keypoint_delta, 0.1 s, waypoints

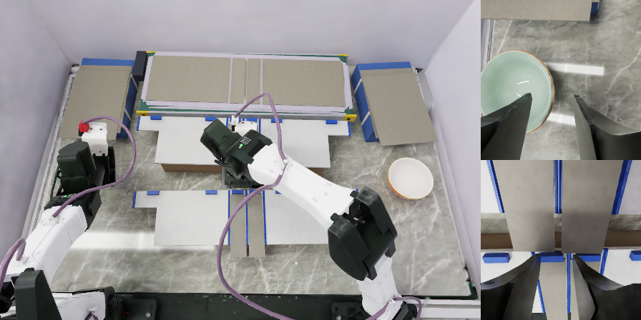R 1 821 304, 1 95 31, 100 -1 0, 39. L -370 819 347, -24 62 75, 96 26 9, 49. Camera 914, 0 91 41, 100 0 0

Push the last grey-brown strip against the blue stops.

R501500518506497508497498506 L500500500496499500504501500
